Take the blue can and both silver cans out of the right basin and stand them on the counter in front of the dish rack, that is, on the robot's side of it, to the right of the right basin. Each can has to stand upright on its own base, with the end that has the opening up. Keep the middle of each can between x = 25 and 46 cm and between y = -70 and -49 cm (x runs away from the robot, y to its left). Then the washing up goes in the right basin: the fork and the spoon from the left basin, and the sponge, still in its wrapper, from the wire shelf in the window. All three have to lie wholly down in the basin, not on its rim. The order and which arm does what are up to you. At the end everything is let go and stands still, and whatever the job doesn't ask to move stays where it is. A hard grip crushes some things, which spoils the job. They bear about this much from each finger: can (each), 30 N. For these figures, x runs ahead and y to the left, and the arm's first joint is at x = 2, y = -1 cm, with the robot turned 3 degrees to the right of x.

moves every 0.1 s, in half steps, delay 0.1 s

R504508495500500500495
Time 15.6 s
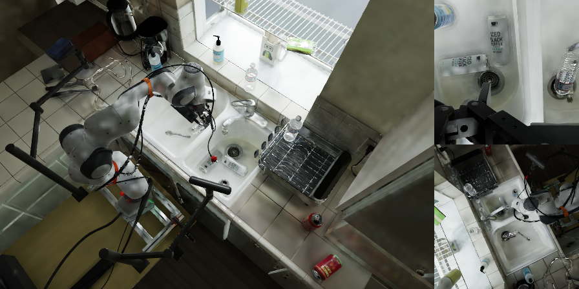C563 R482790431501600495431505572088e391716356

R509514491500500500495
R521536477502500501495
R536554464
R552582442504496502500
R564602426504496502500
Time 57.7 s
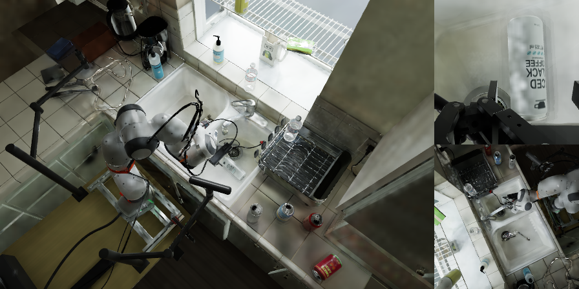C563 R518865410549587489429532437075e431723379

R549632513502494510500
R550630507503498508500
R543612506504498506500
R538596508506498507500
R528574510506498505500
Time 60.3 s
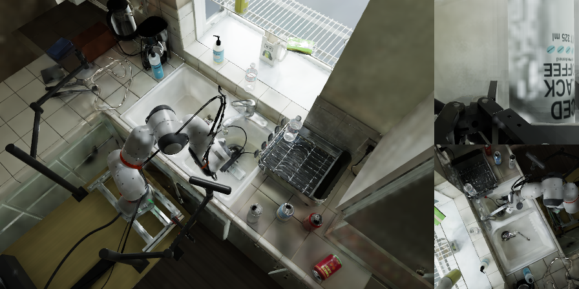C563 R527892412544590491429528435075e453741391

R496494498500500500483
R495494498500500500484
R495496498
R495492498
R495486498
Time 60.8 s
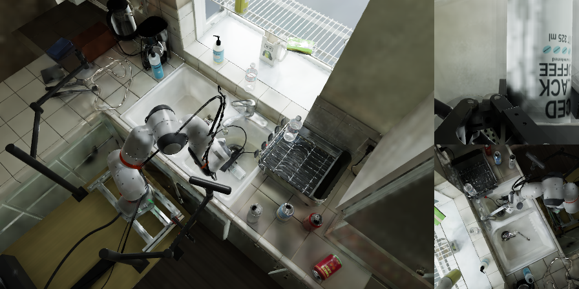C563 R527891412544590492430528435058e453740391

R492468499
R487452499499502497500
R478428495500504496500
R471408491501508494500
R460396476500516485500
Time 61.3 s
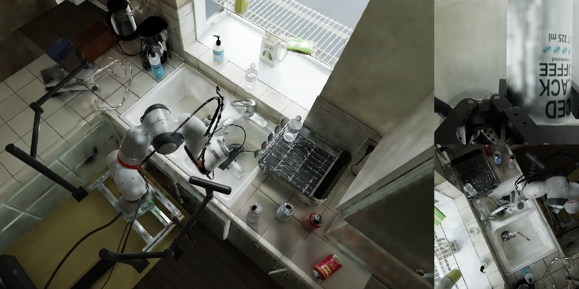C563 R525885413544590492429529436059e448735388

R452392461500526480500
R448406446504540471500
R447418437507552464500
R462438439511554461500
R476450446513550462500
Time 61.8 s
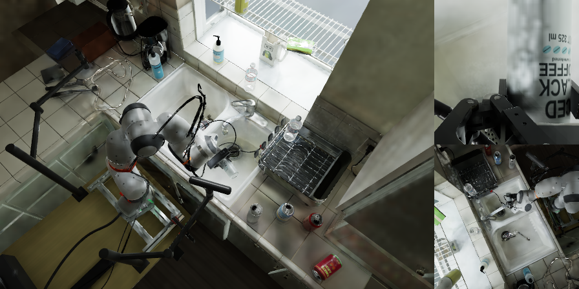C563 R516869405552584484422539451059e432723381

R495462463512538468500
R507470475510526474500
R516478489506514481500
R521482498504508486500
R521484503503504488500
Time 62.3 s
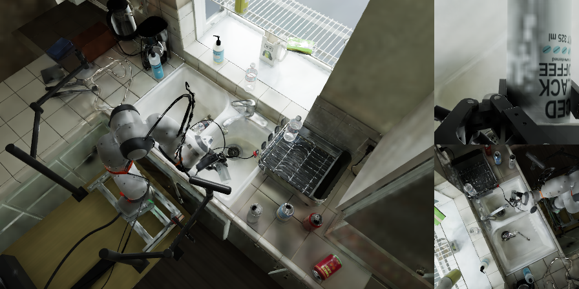C563 R512865398558578477419550469059e425720376

R522486505503502488500
R522486505503502488500
R522486505500502489500
R519486506501502492500
R516490509501500494500
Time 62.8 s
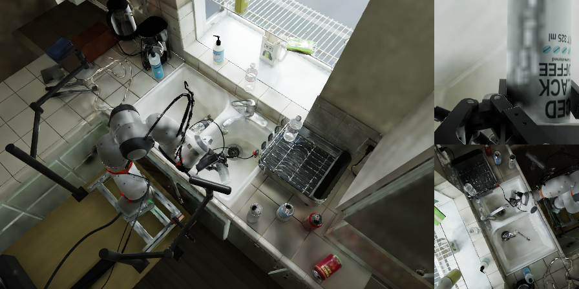C563 R513864398559577476420553471059e425720376

R510494507
R507498503
hold
hold
hold
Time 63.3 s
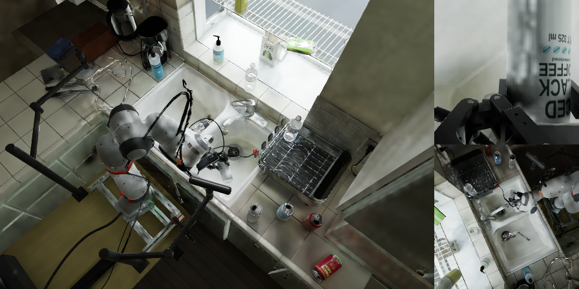C563 R515862399562575476422555471059e424719376

R498504499
R498504499
R498504499
R498504499
R498504499
R498504499
R498504499
R500498496503506497500
R501492492506512496500
R509472484515528487500
R515452476522542479500
R527418468534558469500
R536390464543570462500
